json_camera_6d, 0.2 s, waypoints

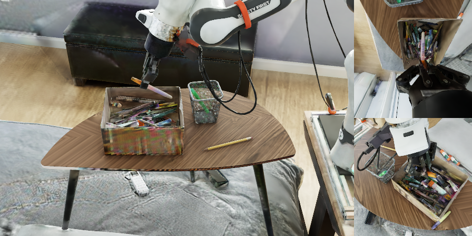R -95 -102 1358, -34 75 57, 6 62 -78, 13. Camera 960, 1 -77 -63
{"arm": {"position": [-0.095, -0.102, 1.358], "rotation": [0.937, 0.234, 0.259, 0.062, 0.620, -0.782], "gripper": 0.013}}

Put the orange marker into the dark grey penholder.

{"arm": {"position": [-0.064, -0.130, 1.351], "rotation": [0.877, 0.324, 0.355, 0.090, 0.614, -0.784], "gripper": 0.000}}
